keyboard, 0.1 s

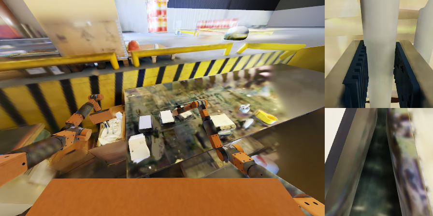R 129 611 610, -27 79 55, 90 0 43, 88. L -520 683 513, 12 97 -21, 92 -2 40, 15. Base. Camera 703, -1 67 74, 100 2 0

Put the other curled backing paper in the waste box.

R> x1 L> f1 x4
